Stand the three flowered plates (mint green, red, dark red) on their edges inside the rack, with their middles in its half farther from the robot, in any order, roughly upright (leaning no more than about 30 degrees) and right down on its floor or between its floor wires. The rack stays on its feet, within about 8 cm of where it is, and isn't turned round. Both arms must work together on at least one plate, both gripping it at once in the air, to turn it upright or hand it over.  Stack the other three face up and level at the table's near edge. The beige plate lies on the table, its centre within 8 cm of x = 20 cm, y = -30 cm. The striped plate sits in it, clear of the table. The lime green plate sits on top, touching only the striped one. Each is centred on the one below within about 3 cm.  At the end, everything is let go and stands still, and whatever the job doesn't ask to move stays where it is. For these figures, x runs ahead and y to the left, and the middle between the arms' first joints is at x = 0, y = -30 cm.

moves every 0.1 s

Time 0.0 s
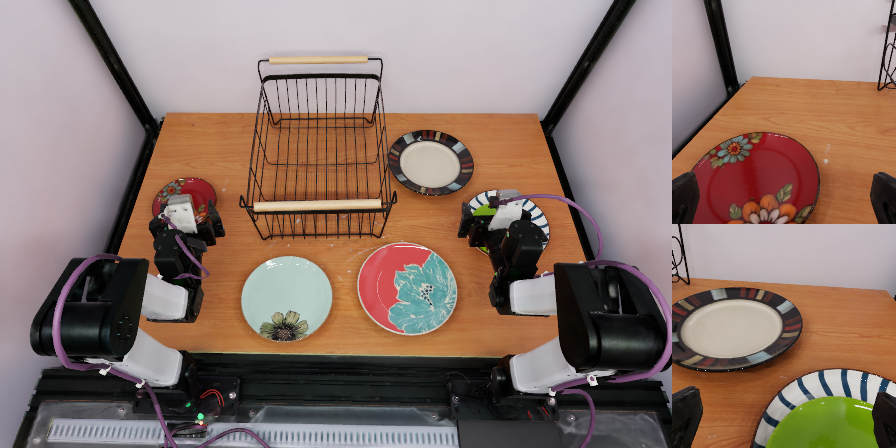C559 R578689375502524597600497499089 L414686374480515597598502520088

L502496499500501501460
L504492498501502503460
L510481495502505507461
L514469492504507511485
L523457486506510517490
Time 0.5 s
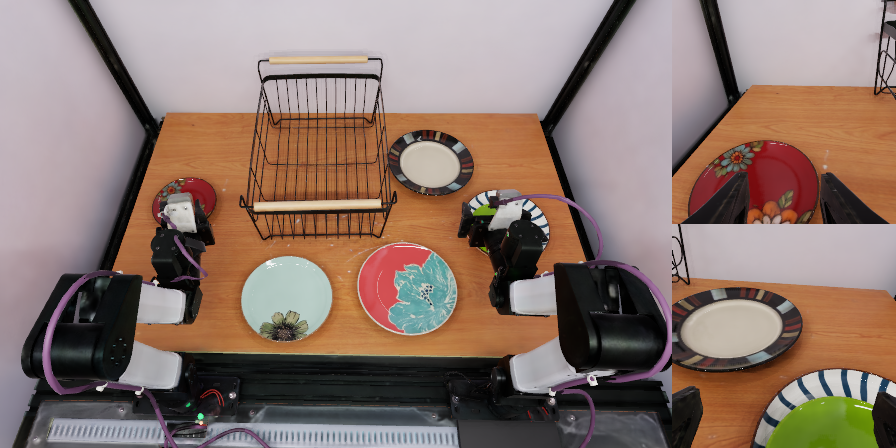C559 R578689375502524597600497499089 L415680373482511598598507518035

L529453482506513520500
L533458476503515524500
L534463474501515525500
L538473471499515527500
L540480470498516528500
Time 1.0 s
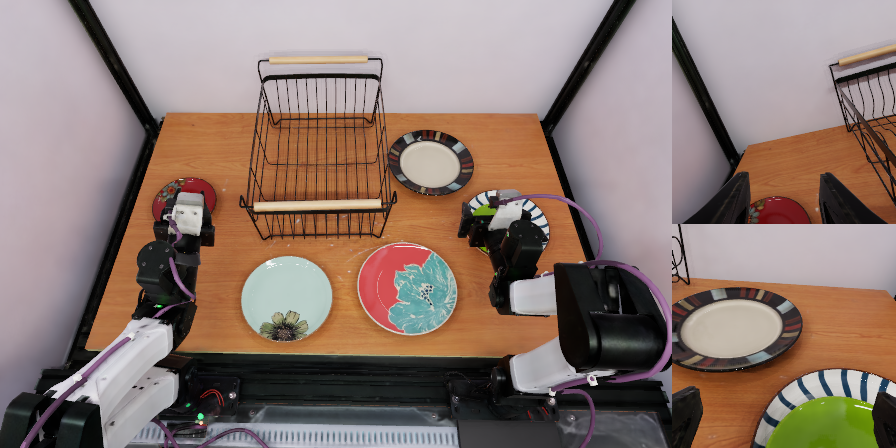C559 R578689375502524597600497499089 L427658363497495600595529505035

L541489471497515527500
L538493473497514526500
L531497480497511522500
L530500482497509521500
L531500481499509521500
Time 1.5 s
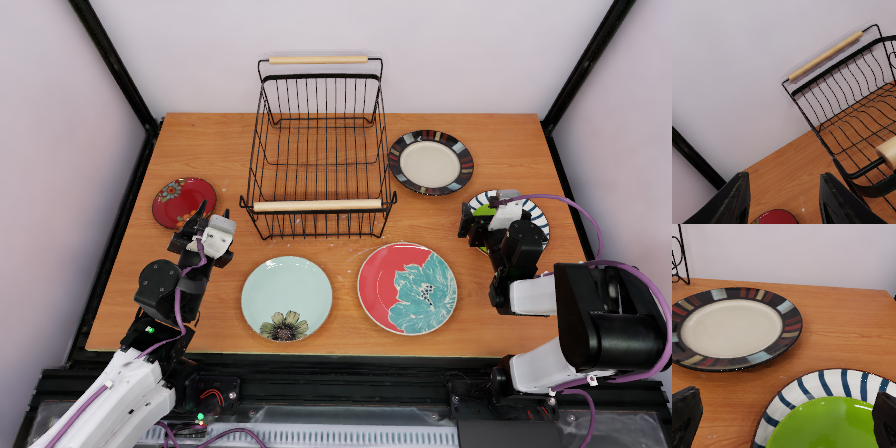C559 R578689375502524597600497499089 L442656352518497598584553487035

L528498483500508518500
L527500483501507517500
L526503484502506517500
L525502486502506516500
L528507485502507516500
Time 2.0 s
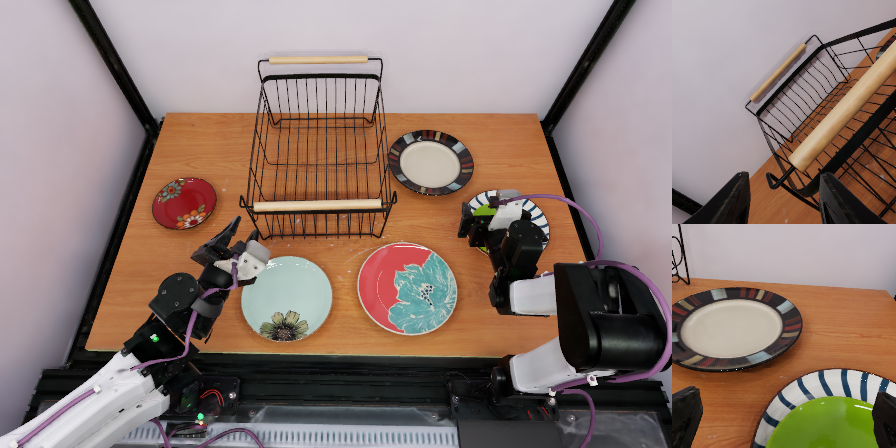C559 R578689375502524597600497499089 L456659344533502594568568475035

L527512487501506517500
L527514488501505516500
L530517486501506517500
L529517487502506516500
L527513487503505514500
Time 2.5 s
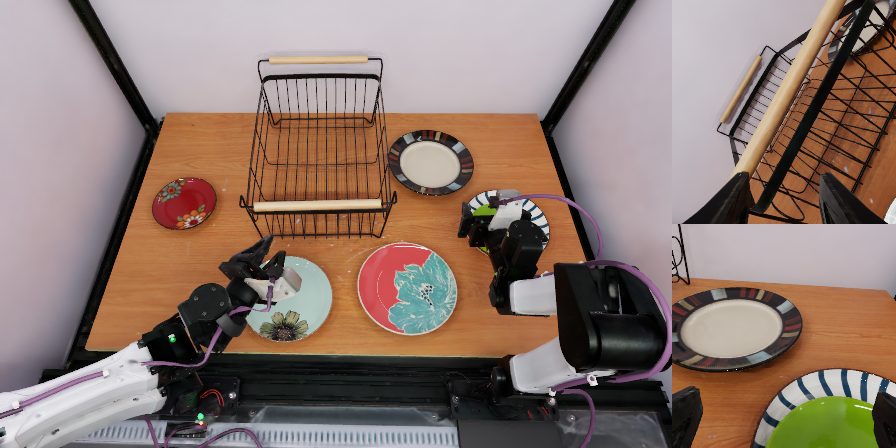C559 R578689375502524597600497499089 L469667338544512589547581465035

L527512486503506514500
L528511485504506513500
L527508485504506512500
L530506484504506511500
L531504483503506511500
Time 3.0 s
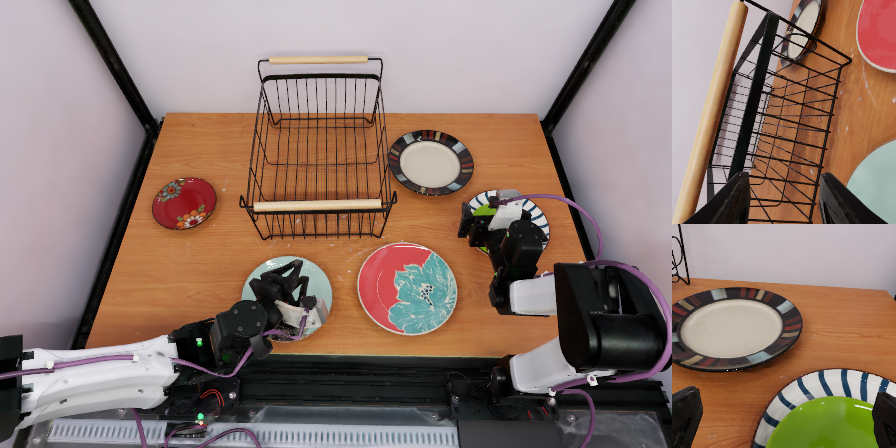C559 R578689375502524597600497499089 L481679330550525583521589460035

L531499483503505509500
L534495483504506508500
L534498482503506509500
L532501483503506510500
L533503481502506510500
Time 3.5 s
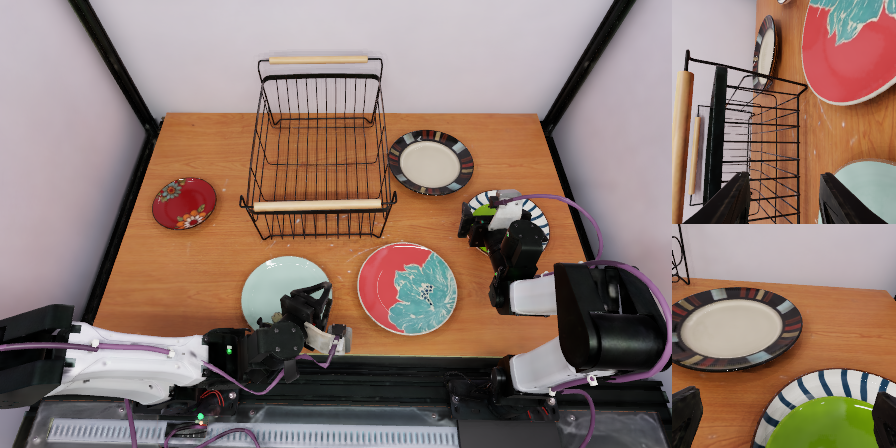C559 R578689375502524597600497499089 L493685321555533576501591459035

L534506480502506511500
L532508480501506512500
L531510481501506513500
L527508484501505512500
L524507485501505510500
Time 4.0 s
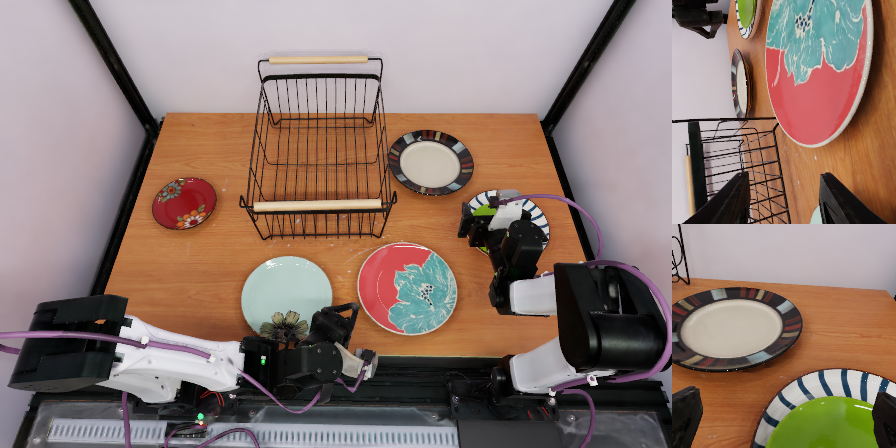C559 R578689375502524597600497499089 L505691313556543571481590460035

L518505489501504508500
L515504491502503507500
L514502492501503505500
L515500492501503505500
L513499493501503504500
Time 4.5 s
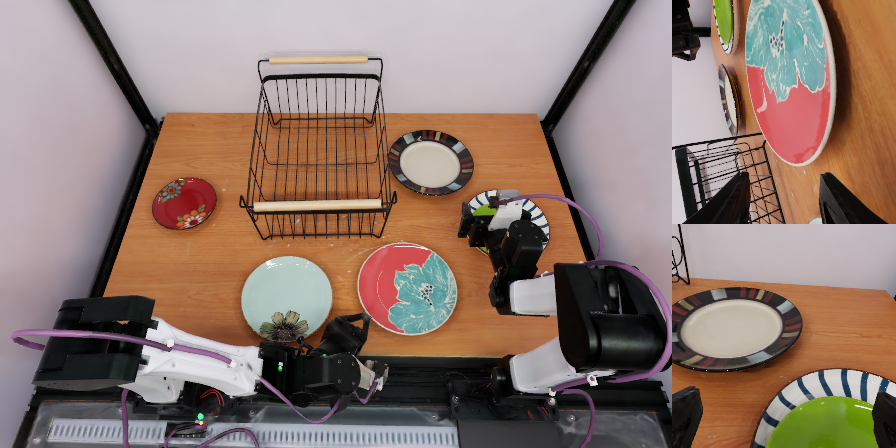C559 R578689375502524597600497499089 L509694310555548568472588461035

L513498493501503503500
L511498494501502503500
L511499493501502503500
L512498494500502503500
L511498494500502502500
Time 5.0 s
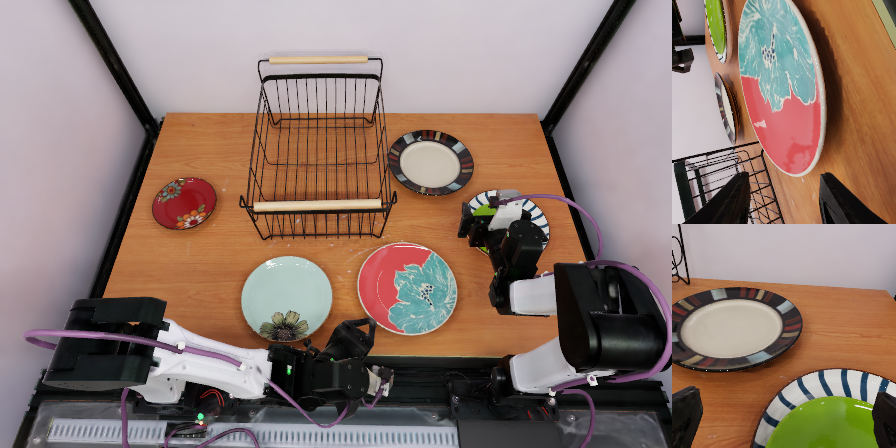C559 R578689375502524597600497499089 L511696308555550567468587462035

L509497496
L507497497
L506496497
L506495497
L507495497
L507495497
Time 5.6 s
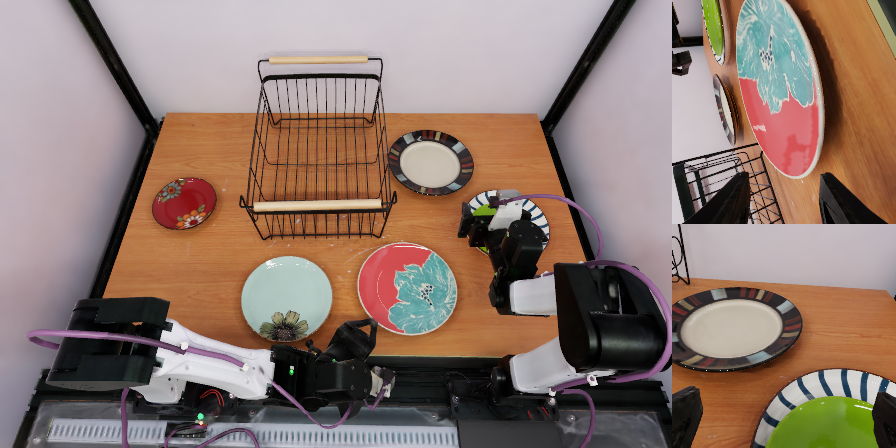C559 R578689375502524597600497499089 L512696308555550567467587463035

L506496497
L503498498
hold
hold
hold
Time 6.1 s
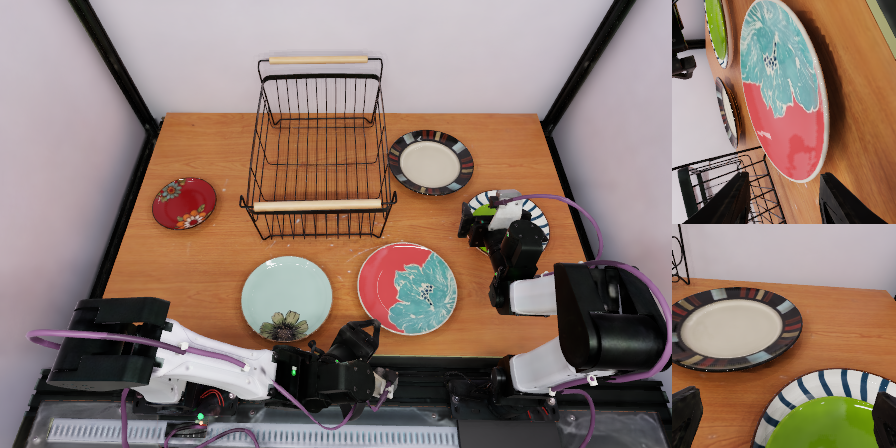C559 R578689375502524597600497499089 L513695307555550567466587463035

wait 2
L501504502
L501508503
L501518507
L501526511499500497500
L502531516499500496500
L500531520499499496500
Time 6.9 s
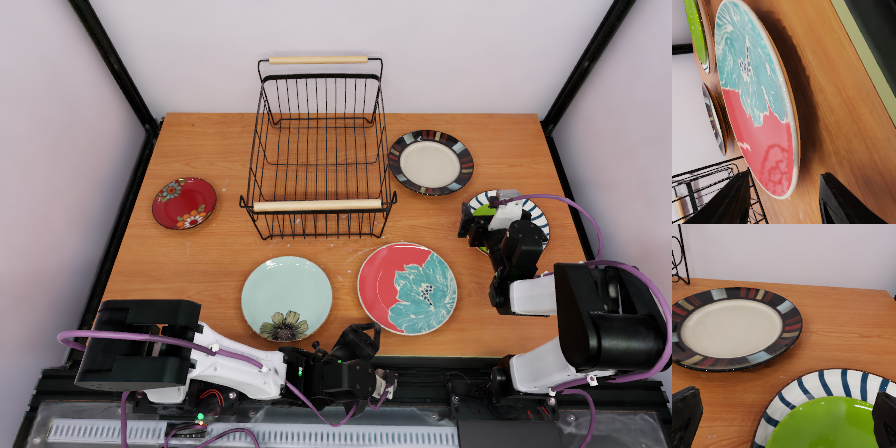C559 R578689375502524597600497499089 L514705309554552566463585463035

L503518517500499495500
L508507515500500493500
L510501514500500494500
L507500514500500495500
L507500513500499496500
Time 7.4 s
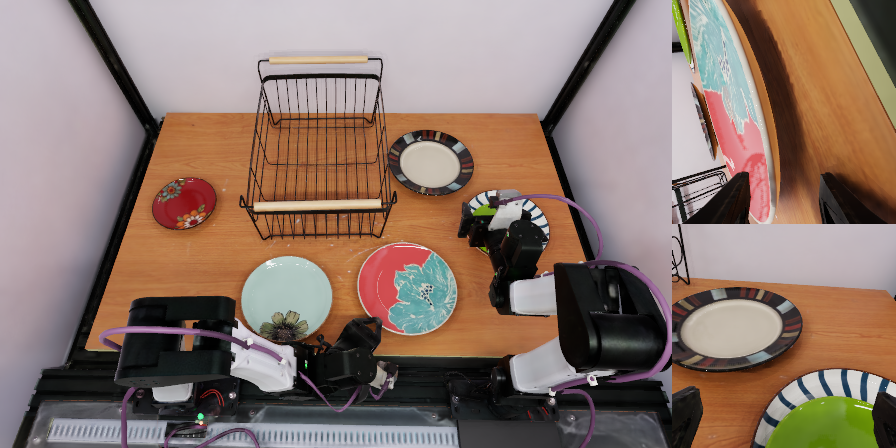C559 R578689375502524597600497499089 L515710313555552565464585462035

L509496512500499495500
L510495512500499495500
L509495512500499495500
L509495512500499496500
L509496512500499496500
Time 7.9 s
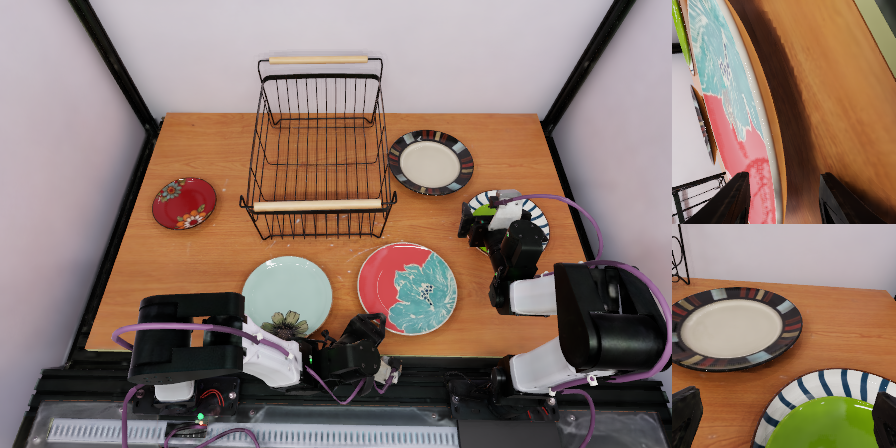C559 R578689375502524597600497499089 L518711316555552565464585462035

L508496511500499496500
L505496509501499496500
L502495507501499496500
L501495506501499497500
L501495506500499497500
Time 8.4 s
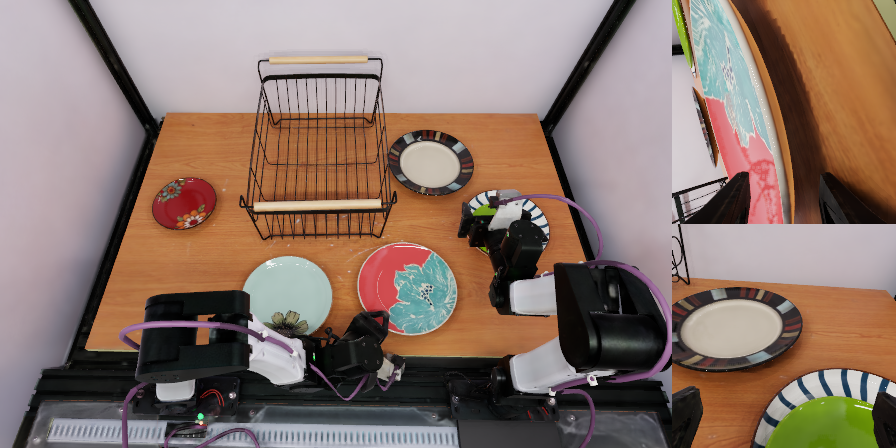C559 R578689375502524597600497499089 L519711317556552565465586462035

L501495506500499497500
L501496505500499497500
L501496503
L500498501
hold
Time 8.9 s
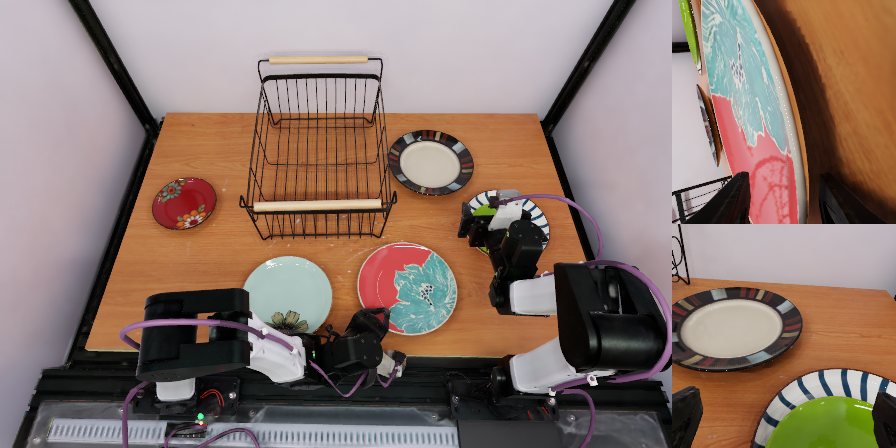C559 R578689375502524597600497499089 L520710318557550565467587462035

hold
L498501500
L498501500
L498501500
L498501500
L498501500
L498501500
L498501499
L498501499
L498501499
L498502500
L498501500
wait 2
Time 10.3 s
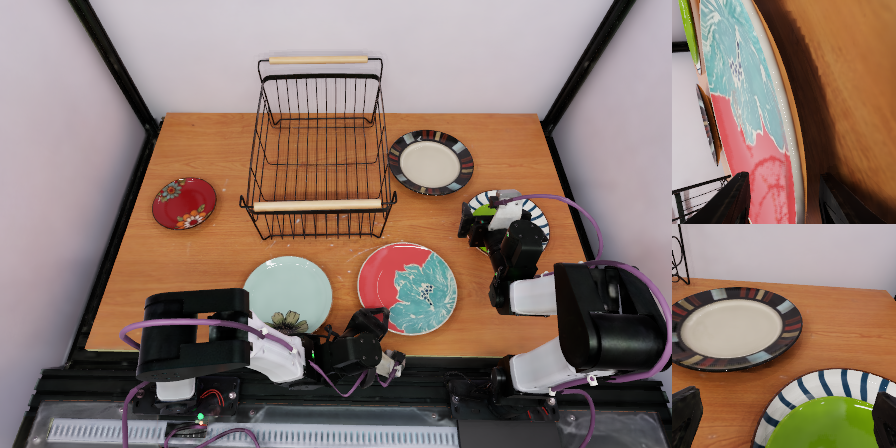C559 R578689375502524597600497499089 L519710318557550565467587462035

hold
hold
R500500500500500500460 L500499500500500500466
R500500500500500500460 L500499500500500500466
R500500500500500500460 L500499500500500500482
R500500500500500500481 L502497500
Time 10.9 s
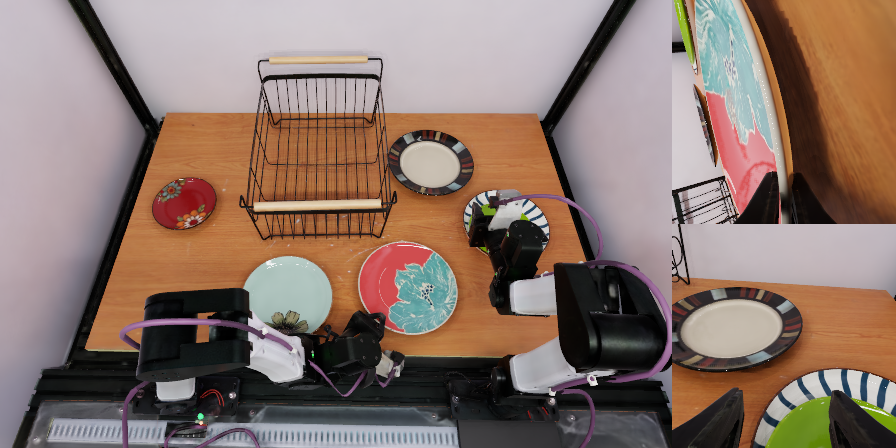C559 R578689375502524597600497499039 L519711318556551565466586462005

R500500500500500500487 L502497500
L502497500
L502497500
L502497500
L502497500
L501486498501500498496
L500475497503500498496
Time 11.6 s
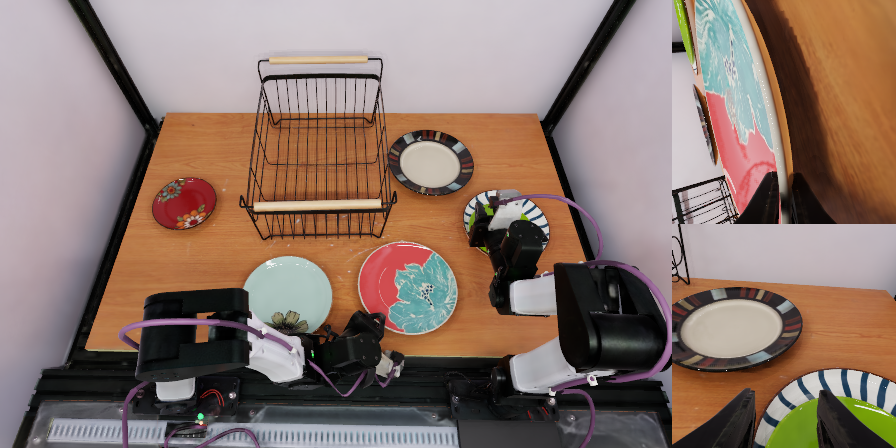C559 R578689375502524597600497499031 L519710318556552565465586462005

L499464494503500497496
L500455494504499495496
L504459495505499493496
L509464498505498490496
L511470503505497489496
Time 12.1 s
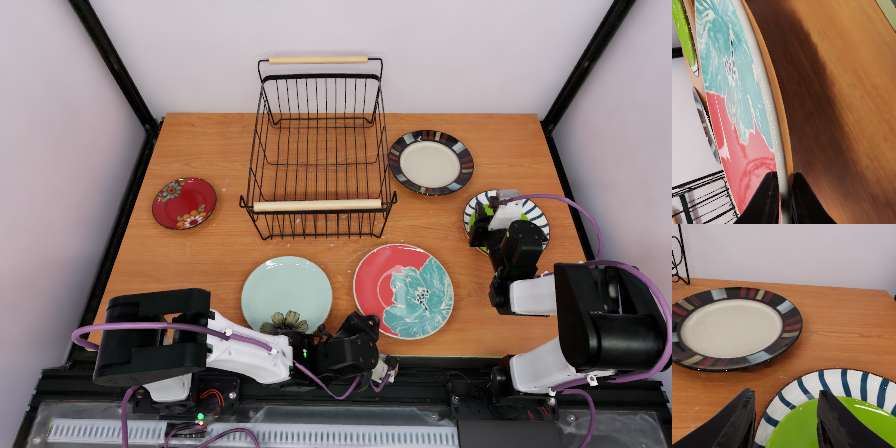C559 R578689375502524597600497499031 L515706315554556563459583462005

L511473505505496489496
L513472506505496488496
L514470506505496487496
L514470506505496487496
L514471506505497487496
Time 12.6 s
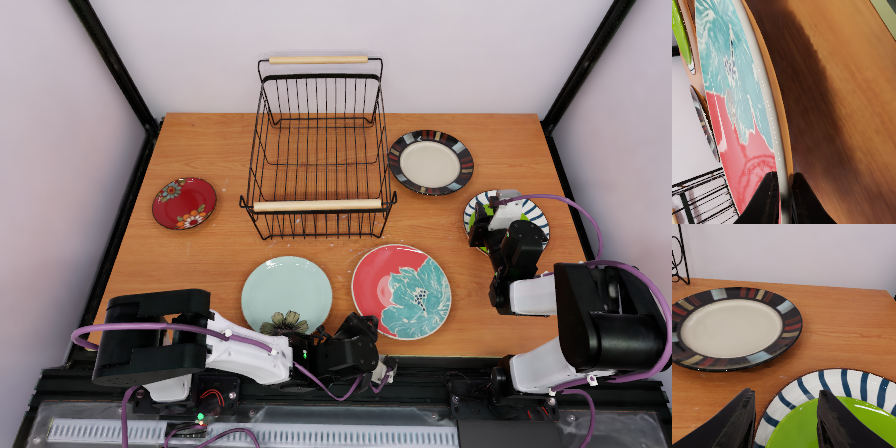C559 R578689375502524597600497499031 L515706315553555564458583463005

L514472506504497487496
L514476505503498488496
R498501499499499501500 L508480499502499491496
R495502497 L503484494501500494496
R489505494496498504500 L492482483500500495496
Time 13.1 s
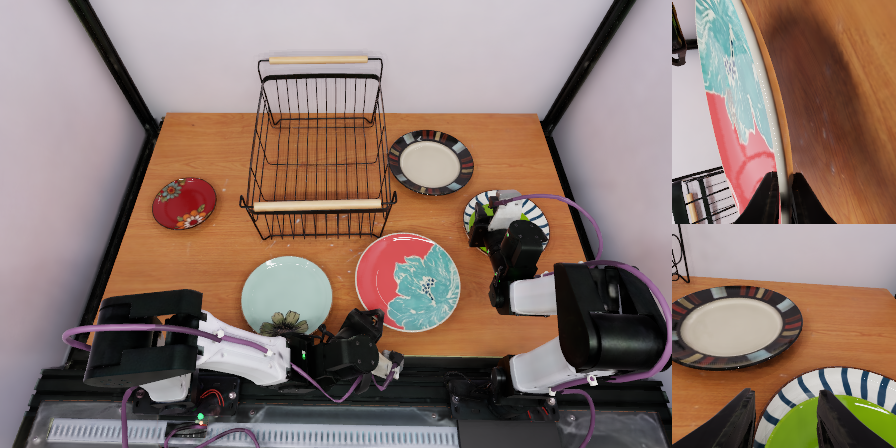C559 R578689375501525597600497499031 L517698315557546568468589466005

R483506491494496506500 L483480475499500496496
R483506491495496506500 L481488478
R481507488494496507500 L475492481497497500496
R479511486492496508500 L471498485496495502496
R475513484490494509500 L467498484496494503496
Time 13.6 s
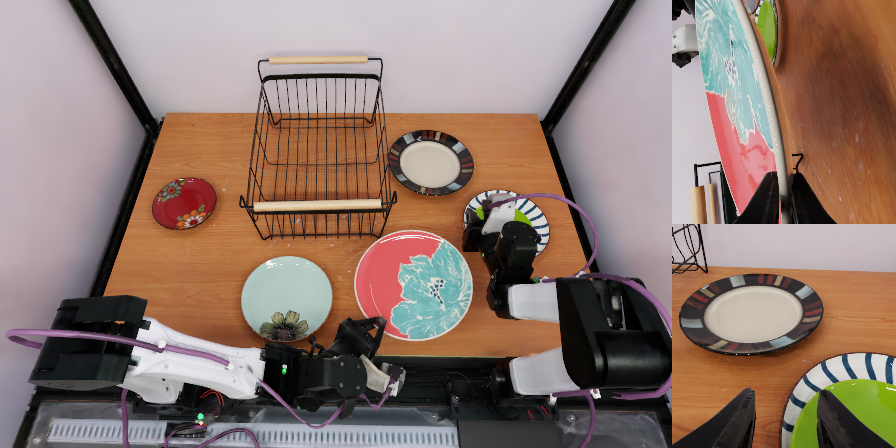C559 R572691372496531595600502504031 L515682306563537568482592466005

R480509487492496508500 L471502488497494504496
R480512486491496509500 L477495492497494501496
R476515484489495510500 L480491498496492500496
R472515481488494511500 L482482499496491497496
R477511485491495509500 L487484499497493497496
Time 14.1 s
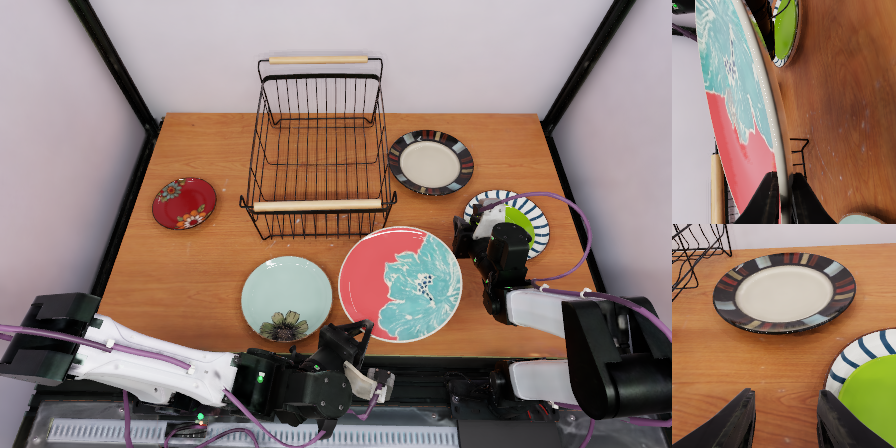C559 R565693368488538592599511508031 L510672302563534570493592462005

R476512483490494509500 L491478504496492494496
R474514482488494510500 L492479511495491495496
R471514480488493511500 L492479514495491496496
R469512479487493512500 L494477520493491494496
R470511479487493512500 L494477528492489493496
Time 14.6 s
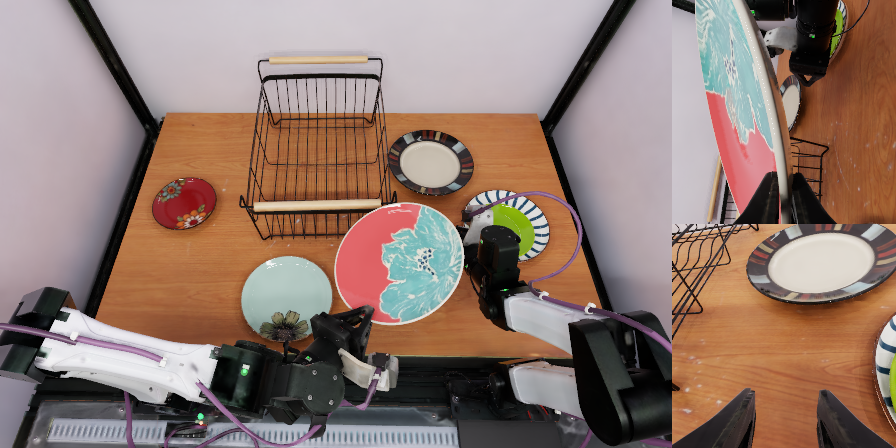C559 R556696363478547586597522513031 L509656305562527574513589457005

R471510479486493511500 L495481531492489494496
R470507479487493511500 L498485533491491495496
R470505480487493512500 L500489533489493495496
R469502482487493512500 L502490534488495495496
R470499483488494512500 L506493534487497495496
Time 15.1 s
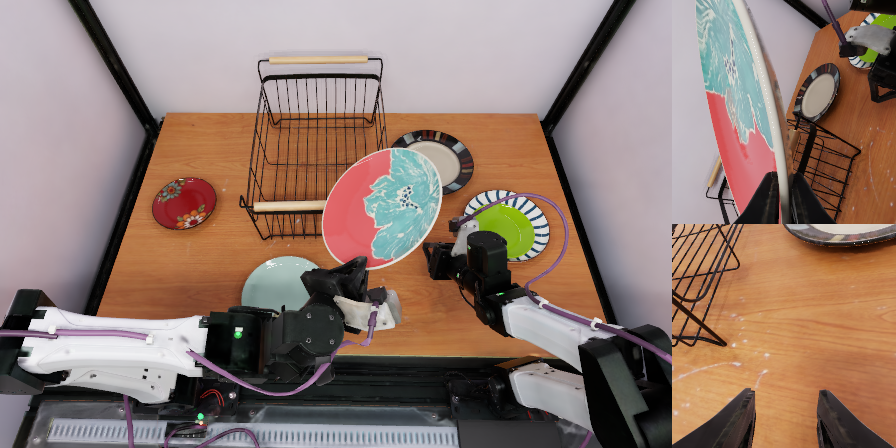C559 R547700355466556575593534516031 L506642320552522582537581455005

R469497484488494512500 L510496533486499495496
R469495483488494512500 L514500533485500495496
R477495488491495509500 L516512521487503500496
R477494487491495509500 L518517522486504500496
R475494486491495510500 L519520525485505500496
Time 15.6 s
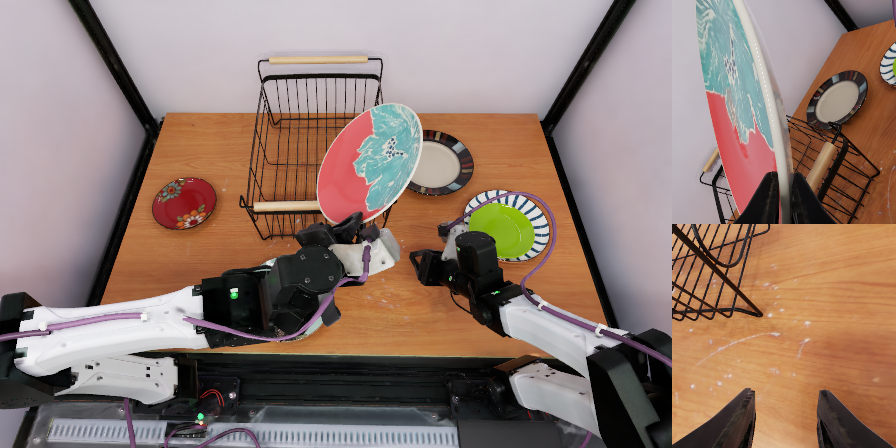C559 R539701349457562566588545516031 L505633333548522585553570452005

R470493483490494511500 L520515534483503497496
R468491482489493512500 L518512541482501494496
R468491482488494512500 L518512541482501492496
R469490482488494512500 L519514537482503492496
R469491481487494512500 L519519537481503492496
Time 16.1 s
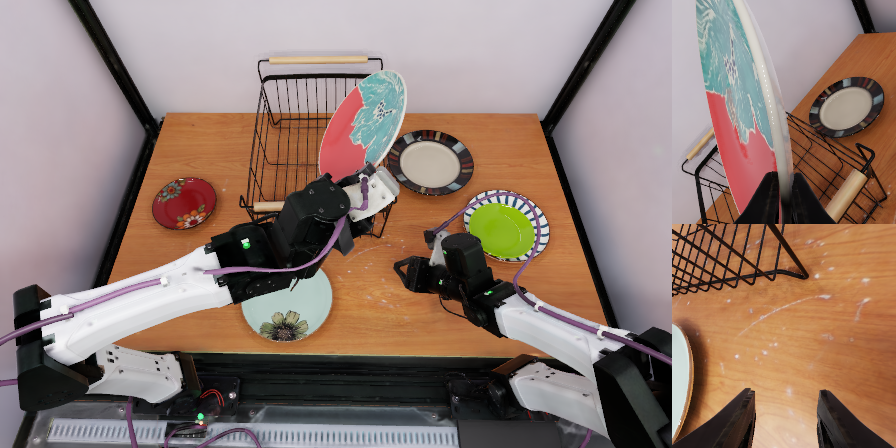C559 R529701343446564554582556516031 L506629351542527586567555450005

R469491480487493512500 L519522539480504491496
R470491482487493511500 L518524537481504491496
R469492482487493511500 L517526538481504490496
R468493482486493511500 L517527538481503488496
R470493482486493511500 L518526537481504488496
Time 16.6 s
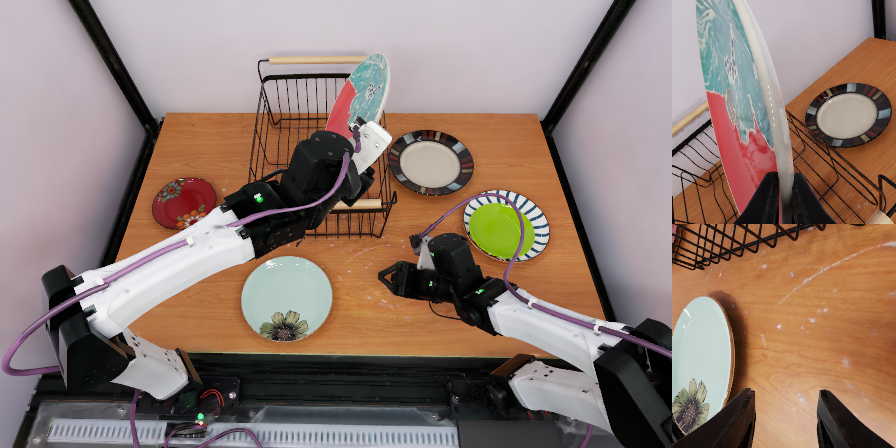C559 R520700336436565541574566513031 L506632368540535585577537448005

R470491484486493511500 L517527538481503487496
R469489487486493511500 L516527539481503486496
R469489488486493511500 L515527538482503486496
R469489490486492511500 L515528539482503486496
R470488491487492511500 L515528540482503485496
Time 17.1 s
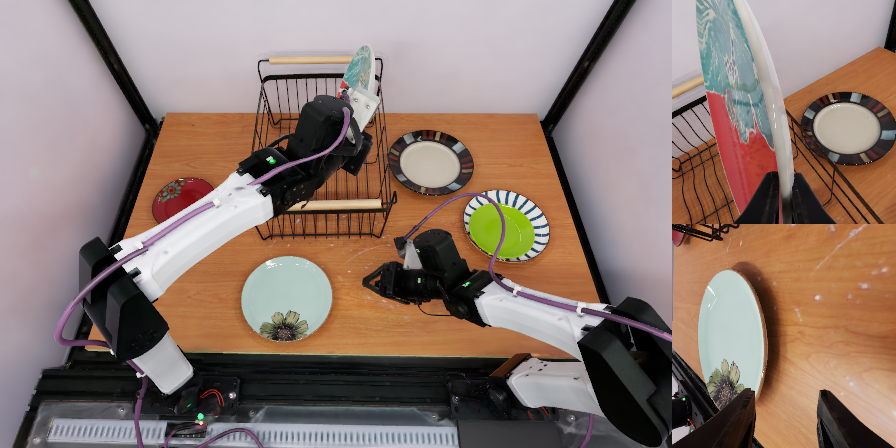C559 R511700333428564526567574506031 L506636384539541583586516451005

R470486493488492511500 L515528538482504485496
R471484495489492511500 L514528539482503484496
R473484497490493511500 L513529539482503484496
R474484498491493511500 L513529540483503484496
R477485498492493510500 L513531540483503484496
